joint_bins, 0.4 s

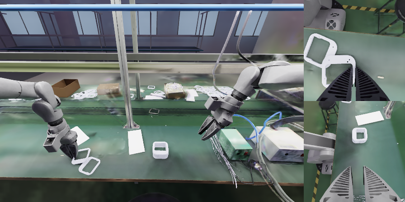R joints 45 -71 -129 -103 37 -17 62, 336 -238 161, 0 41 -91, 100 0 0, 33. L joints -31 58 135 -67 57 -62 -8, 321 456 15, -2 -4 -100, -9 100 -3, 7. Base. Camera -117 24 627, 86 0 -50, 0 -100 0

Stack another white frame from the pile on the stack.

128 128 128 128 128 128 128 70 128 129 129 128 128 128 128 0 128 128 128
